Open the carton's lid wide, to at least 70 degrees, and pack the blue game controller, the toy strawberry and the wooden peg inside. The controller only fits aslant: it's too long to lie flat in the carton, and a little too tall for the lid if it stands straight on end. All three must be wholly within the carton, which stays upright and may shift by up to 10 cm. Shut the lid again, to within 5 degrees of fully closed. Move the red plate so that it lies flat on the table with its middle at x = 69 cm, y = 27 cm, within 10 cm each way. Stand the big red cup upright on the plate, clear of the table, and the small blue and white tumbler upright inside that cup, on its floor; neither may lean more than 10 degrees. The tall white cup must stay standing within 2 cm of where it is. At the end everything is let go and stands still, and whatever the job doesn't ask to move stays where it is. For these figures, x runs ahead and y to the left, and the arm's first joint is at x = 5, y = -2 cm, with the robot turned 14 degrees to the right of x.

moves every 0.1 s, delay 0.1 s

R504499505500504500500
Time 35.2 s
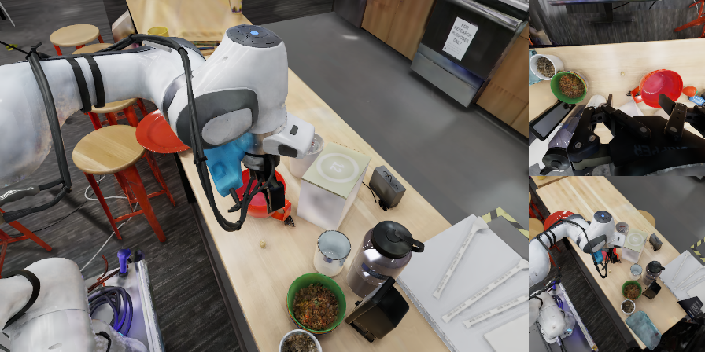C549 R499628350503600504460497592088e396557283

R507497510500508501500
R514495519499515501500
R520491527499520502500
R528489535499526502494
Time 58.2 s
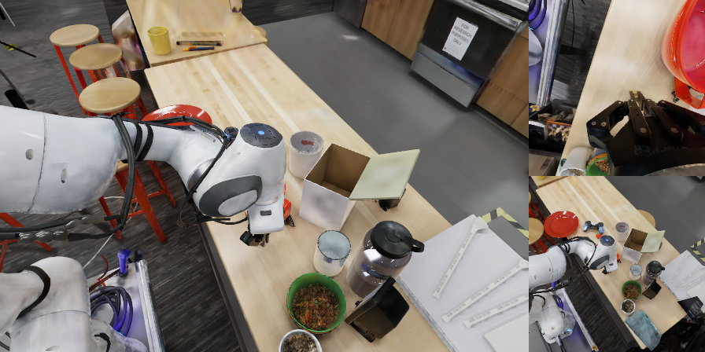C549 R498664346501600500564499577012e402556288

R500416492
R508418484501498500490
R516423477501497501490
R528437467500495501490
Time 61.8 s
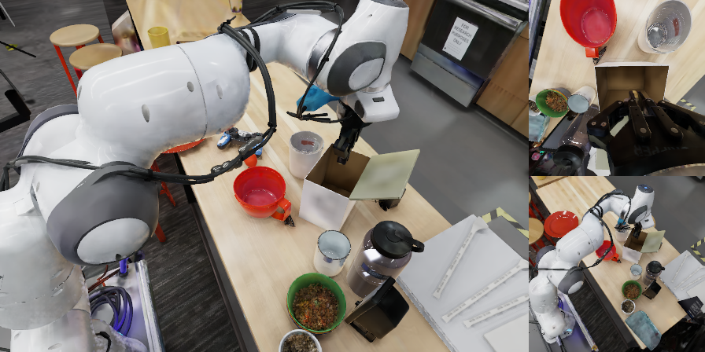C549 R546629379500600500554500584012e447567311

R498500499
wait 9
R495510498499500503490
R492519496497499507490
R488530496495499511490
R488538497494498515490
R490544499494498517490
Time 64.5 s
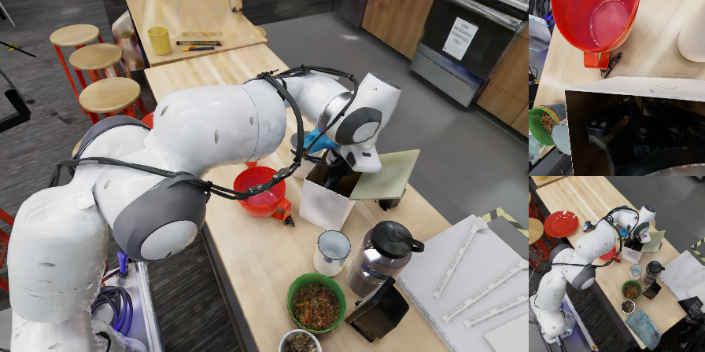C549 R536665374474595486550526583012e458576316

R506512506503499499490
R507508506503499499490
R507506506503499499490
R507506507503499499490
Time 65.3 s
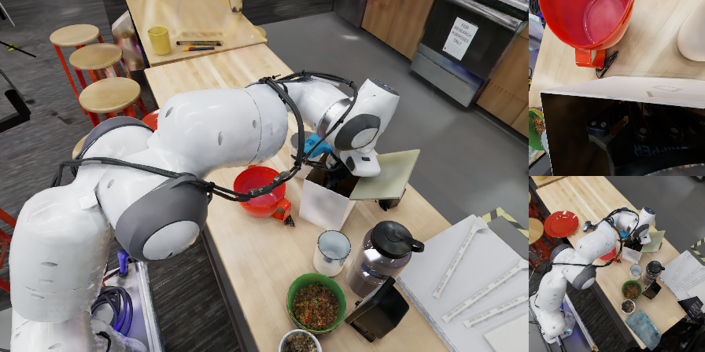C549 R537668375475596488549524584016e459576317

R502501502
R501499502
R501498502
R501498501
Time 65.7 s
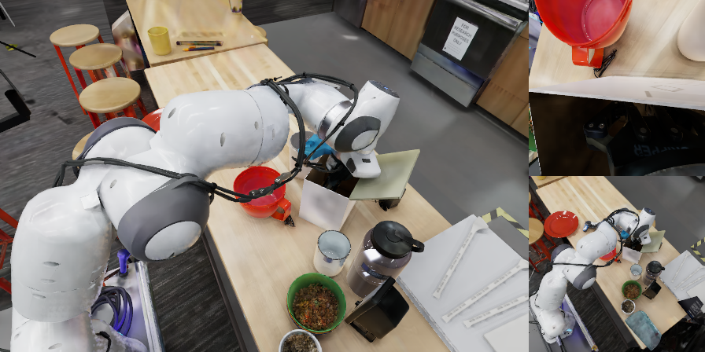C549 R538669375475596488549523584023e459577317

R501498501
hold
hold
hold
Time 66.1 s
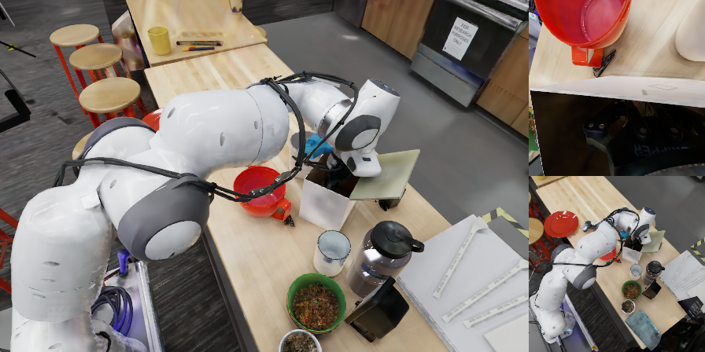C549 R538668376475596488549523584023e459577317

hold
hold
hold
hold
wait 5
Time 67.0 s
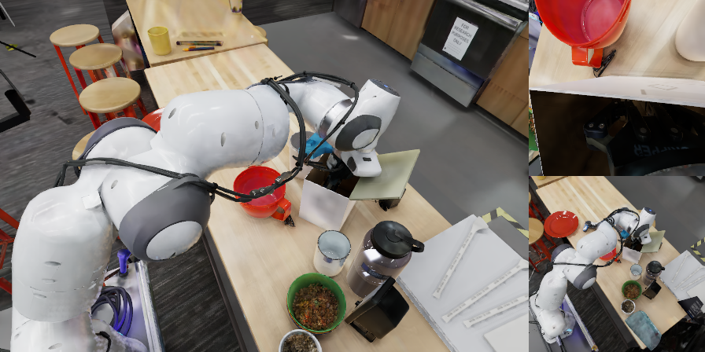C549 R538668376475596488549523584023e459577317

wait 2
R500489500
R500478500
R500461500
R500448500
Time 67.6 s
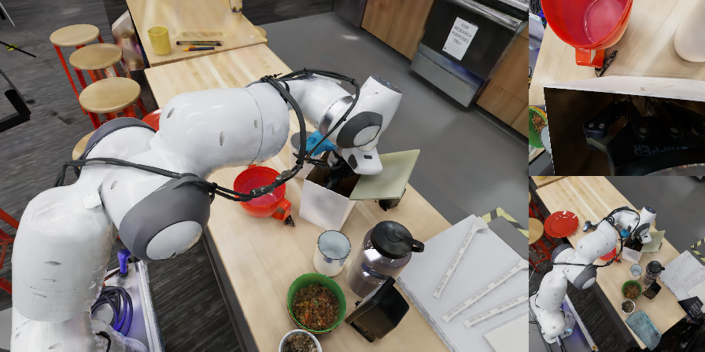C549 R538665376474596488548524584023e459577317

R502437500502501497500
R504432501503501494500
R507428503506502488500
R510426505508502483500
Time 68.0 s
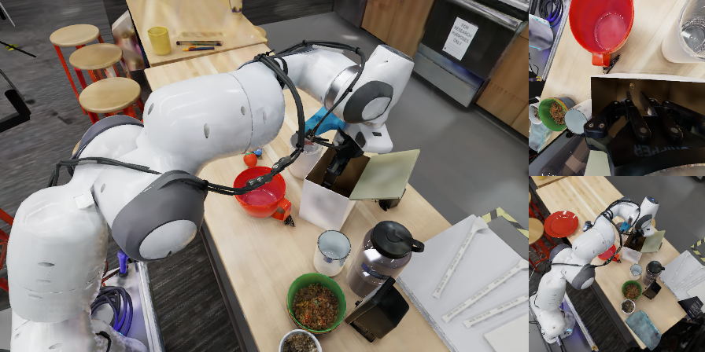C549 R540645377479597491549519585023e456574315

R504435507509503481500
R499444510509504479500
R484463515505512485500
R470478519502519491500
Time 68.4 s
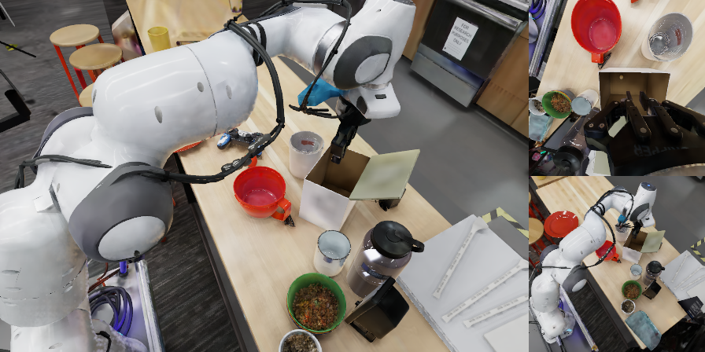C549 R542627381494600499552504585023e449569313

R454493527500526495500
R444502535499530496500
R435507540499532497506
R430508541499534497506
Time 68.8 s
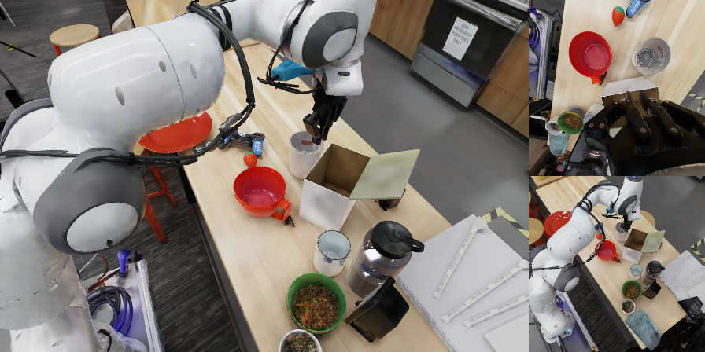C549 R530622391497600500571502571024e442565312

R431509539499536496512
R434511536500537496507
R441517531500535496513
R446523528500532496507
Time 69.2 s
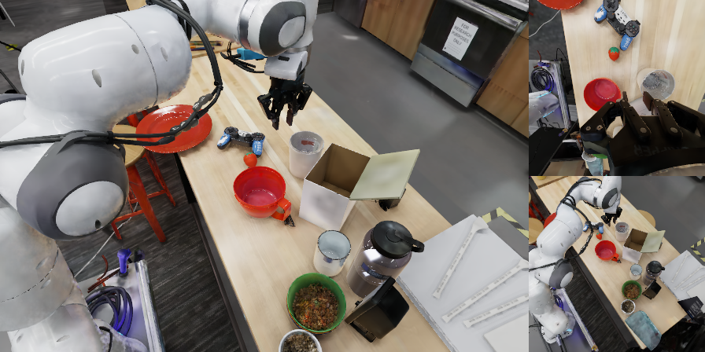C549 R508624406497600500590503543038e435563314

R455534522500525496514
R462542519500519496508
R472553512500516496512
R478561508500514496505
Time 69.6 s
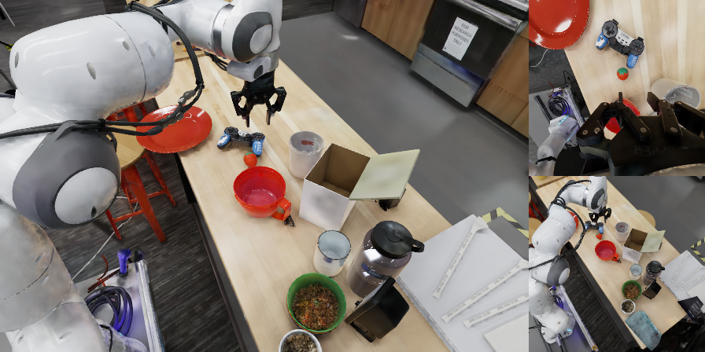C549 R494633416497600500598503521054e432562315

R485563504500512496500
R490562503500509496500
R494550501501506496500
R497538500501504496500
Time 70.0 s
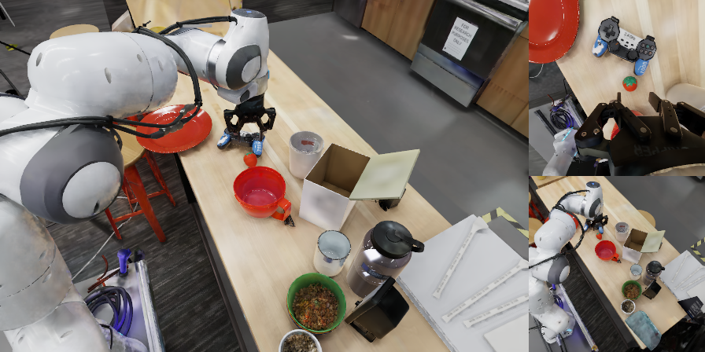C549 R489651418497600499599503512058e432563316

R499522499501503496500
R499510499501503496500
R499504499501503496500
R499502500502502497500
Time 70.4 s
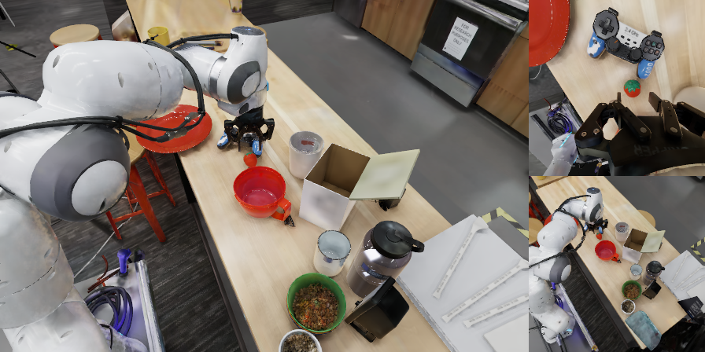C549 R489658418498600499599502510058e433563318

R499502499502502497500
R499502499501502497500
R499502498501502497500
R498501497
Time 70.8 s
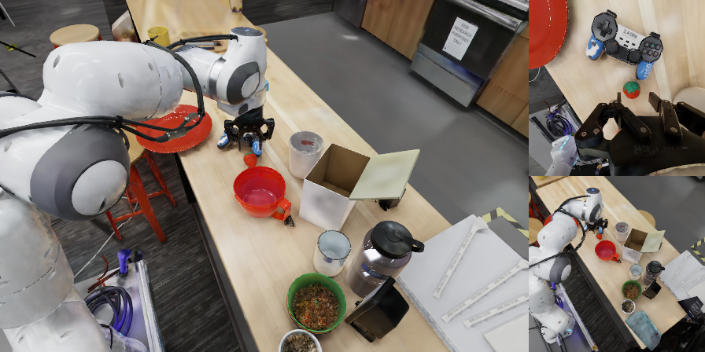C549 R489658419499600499600501509058e432563317

R499499496
R500498496
R501497497
R501498498
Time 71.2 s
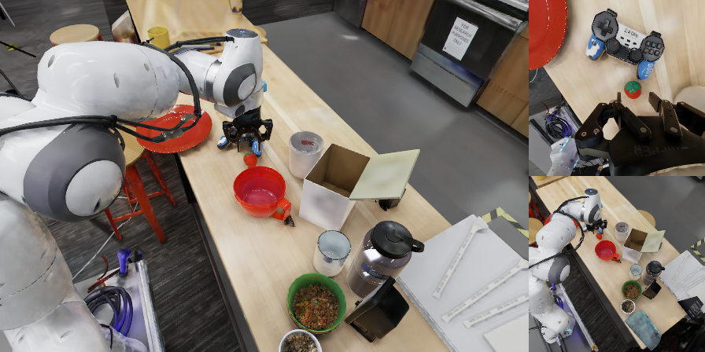C549 R488659418501600500600499508058e431563317

hold
hold
R501502501
R500501502
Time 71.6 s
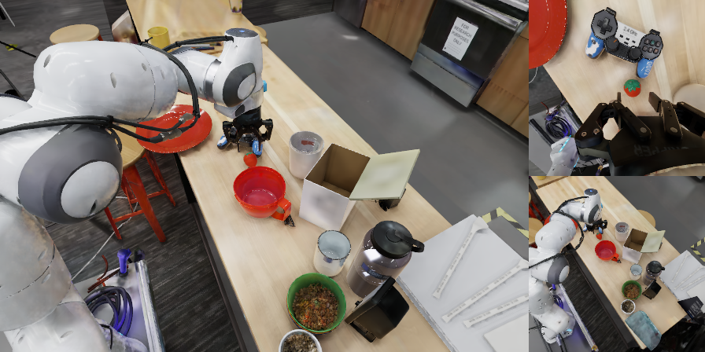C549 R488658418501600500600499508058e431562316

R500501502
R500501502
R501501502
R501501501
R501501501
R501501502
R501501502
R501501502
R501501502
R501509502
R502517502
R502522501
R502524500
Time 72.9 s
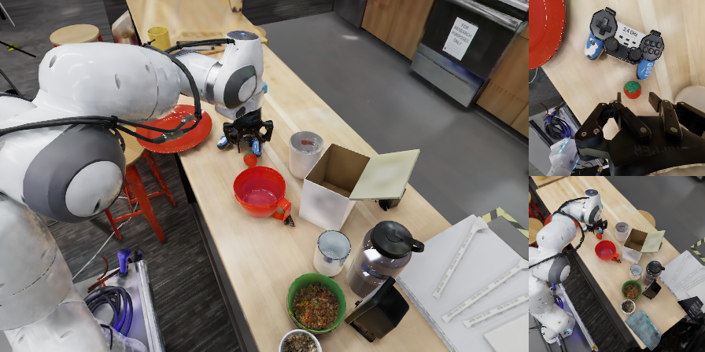C549 R488661419501600500600499508058e432563317

R502521499
R502517498
R501511497
R501508497
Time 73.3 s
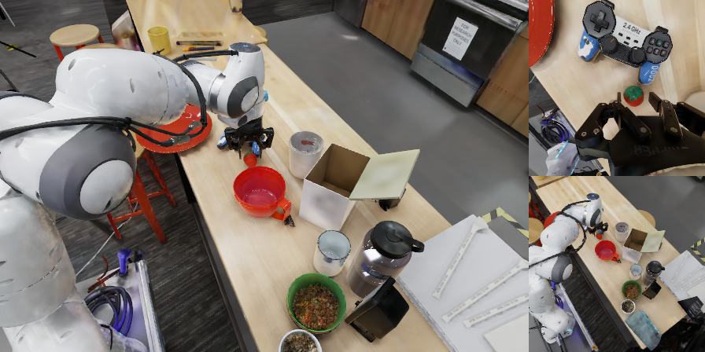C549 R489667419500600500600500508058e434564319

R501507497
R501508497
R502510497
R502509497
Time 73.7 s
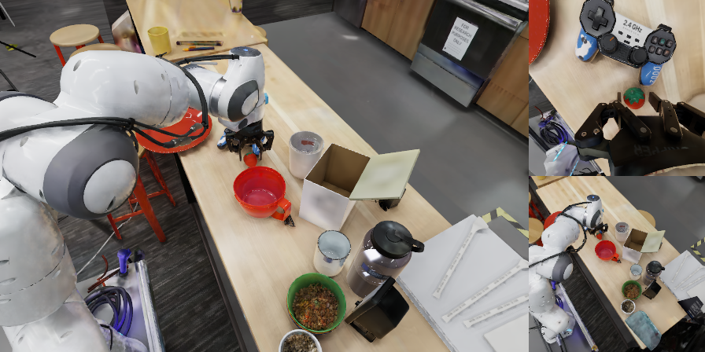C549 R489669419500600500600500508058e434565319

R501506497
R501503497
R501501497
R501500497
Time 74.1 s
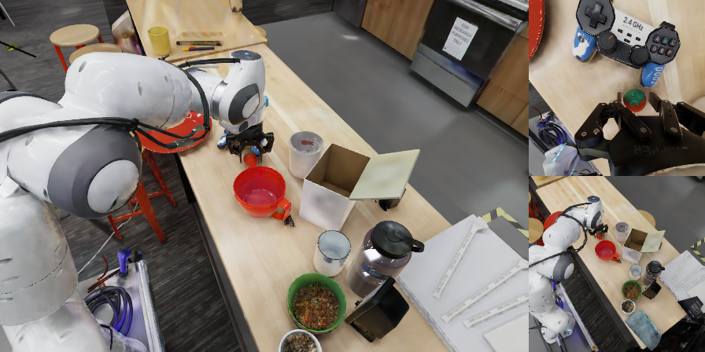C549 R489671419500600500600500509058e435565320

R501500497
R501500497
R500500497500500499460
R500499498500500500460
R499499498500500500460
R499498499500500500460
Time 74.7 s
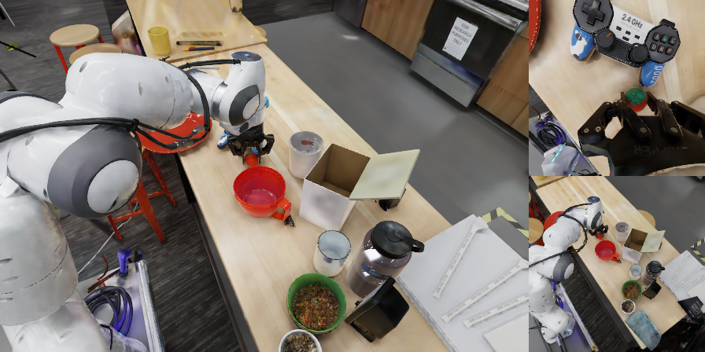C549 R490672419501600500600499509043e435565320

R499498499500500500460
R498498499500500500461
R498498499500500500461
R498498499
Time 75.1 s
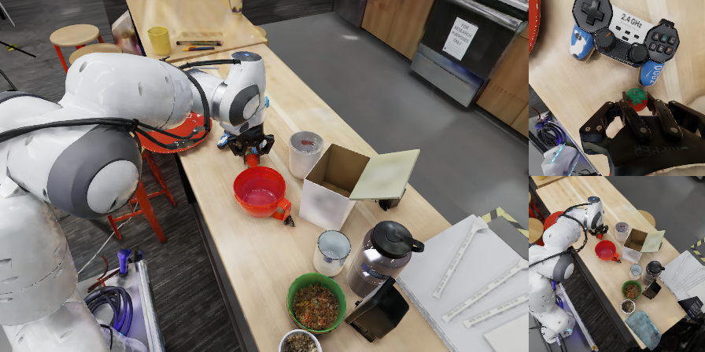C549 R490671418501600500600499508040e435565320

R498499500
R498499500
hold
hold
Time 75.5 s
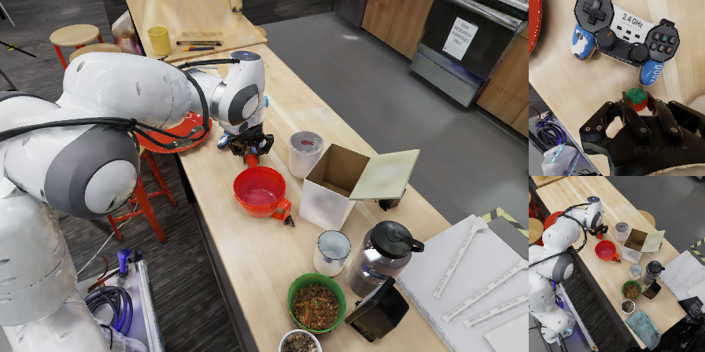C549 R489671418501600500600499509040e434565319

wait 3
R499489500
R498478499
R496458497
R494441496
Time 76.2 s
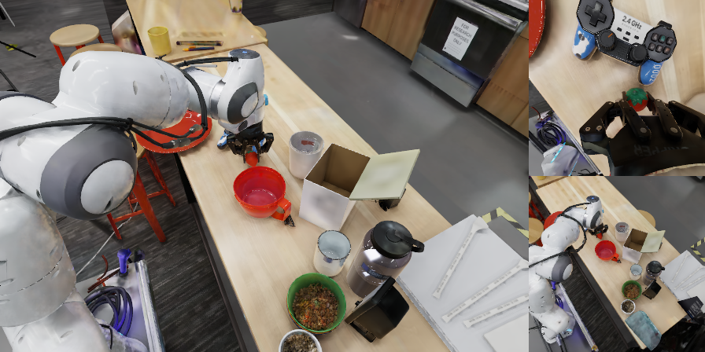C549 R489668418502600501600498509040e433564318

R494426492
R495419488
R500426477499497502490
R505437467499493502490
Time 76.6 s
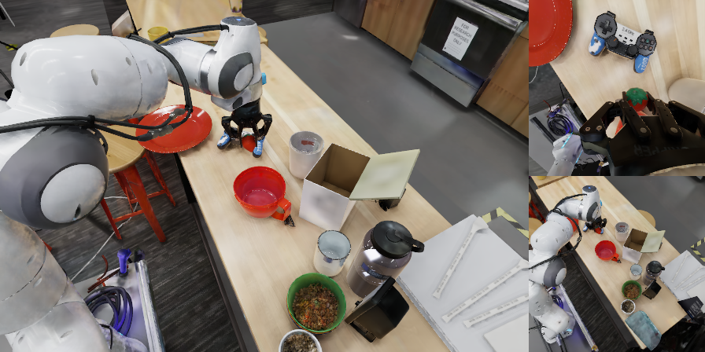C549 R488645414503600501600497507040e427560311

R513454452499488502490
R519466440499484503490
R523478428499482503490
R524486420499481503490
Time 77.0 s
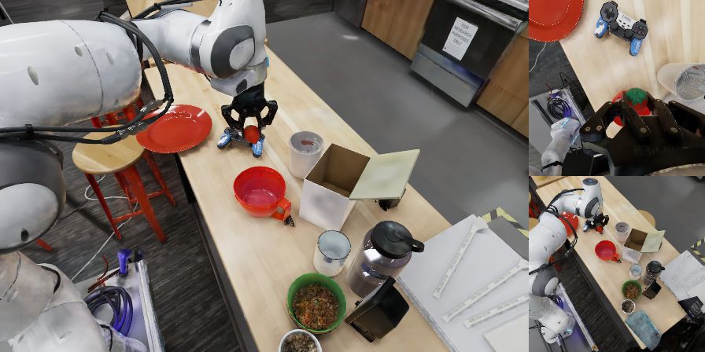C549 R492632402503600500599497516040e421557303

R523490417500481502490
R521491416500481502490
R519490416500481502490
R518490417500480502490
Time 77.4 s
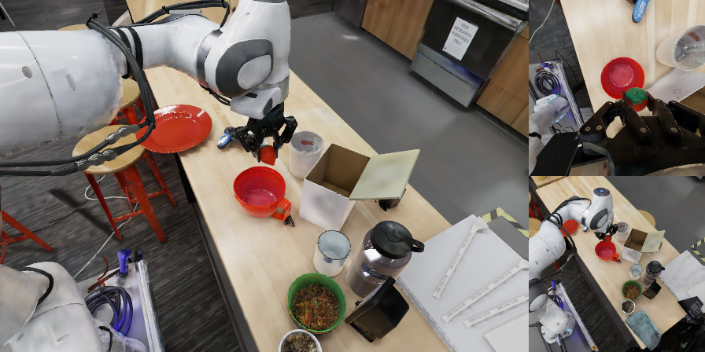C549 R503628374502600500594498534040e414555292

R520489419500480501490
R522489420500479501490
R526489427499477500490
R531490433498476500490
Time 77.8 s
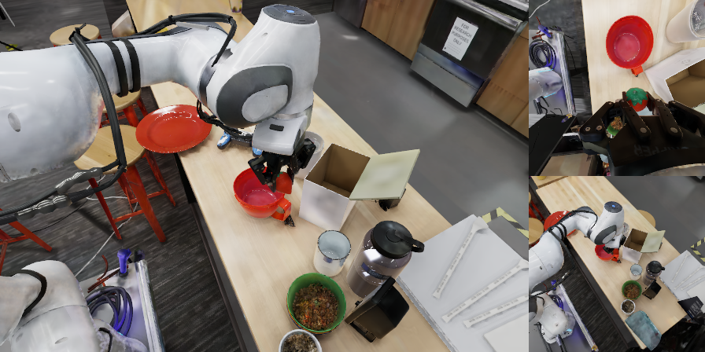C549 R510624350501600503586498551040e409555285

R533492454497477500490
R534494471497479500490
R538494497496482501490
R544495515496483501490
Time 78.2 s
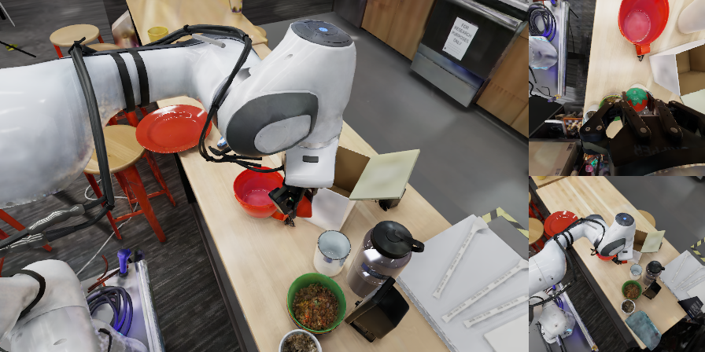C549 R517622338502600504576496565040e409555283

R549498540495485501490
R551501558496485502490
R550503574496486502490
R550504583497486503490
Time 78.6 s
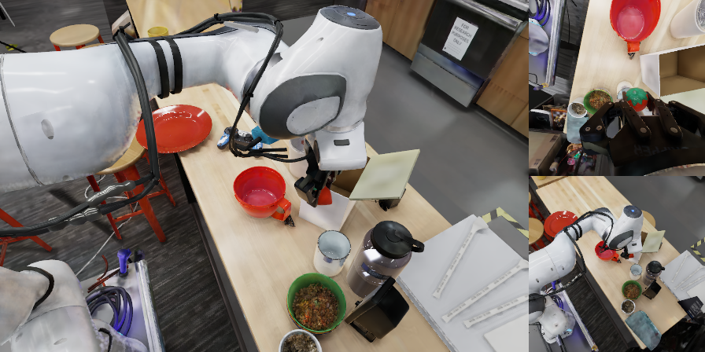C549 R529621350503600503566496575040e421556292

R547504579497487503490
R544504573497488503490
R538509557498490503490
R531514545498491503490
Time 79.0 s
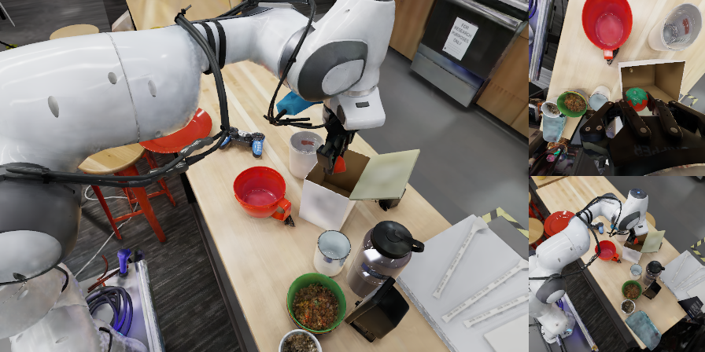C549 R538623369503600502559497581040e434560304

R523519528498493503490
R516520517499495503490
R510514510499496503490
R508508507500497502490
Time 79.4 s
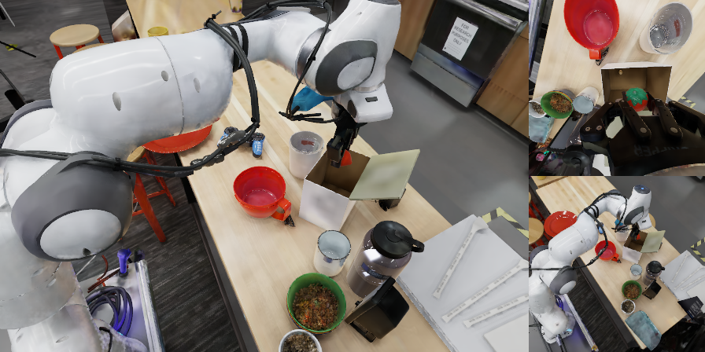C549 R543628377502600501556499583040e442564310

R507503506500497501490
R507501506500497501490
R506501506500497501490
R506502506500497501490
